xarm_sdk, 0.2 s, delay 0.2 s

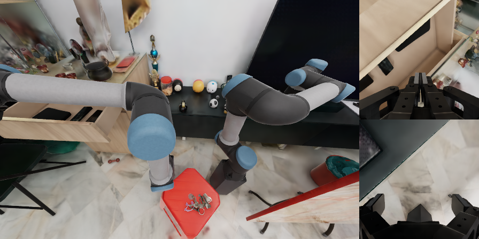R 333 -531 755, 2 -1 -100, -66 -75 -1, 85. L -71 762 997, 71 39 -59, 19 70 69, 2. Camera -328 115 1277, 68 4 -73, 8 -100 1
right.set_servo_cartesian([332.5, -530.6, 755.3, -179.7, -1.4, -41.3])
right.set_gripper_position(850)
left.set_servo_cartesian([-70.5, 762.0, 996.7, 130.3, 25.3, 138.5])
left.set_gripper_position(18)

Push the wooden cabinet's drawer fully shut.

right.set_servo_cartesian([332.6, -530.7, 755.3, -179.7, -1.4, -41.3])
left.set_servo_cartesian([-75.0, 707.8, 865.2, 129.7, 3.3, 122.3])
